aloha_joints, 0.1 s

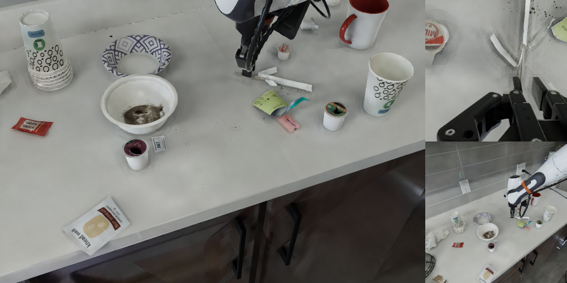R joints 6 41 2 -99 -2 140 -42, 660 94 28, -1 0 -100, -77 63 0, 19. Camera -111 439 752, 62 -21 -76, -31 -95 1
[0.110, 0.712, 0.032, -1.722, -0.036, 2.442, -0.732, 0.22]

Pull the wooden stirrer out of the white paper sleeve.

[0.111, 0.735, 0.030, -1.711, -0.038, 2.462, -0.729, 0.22]
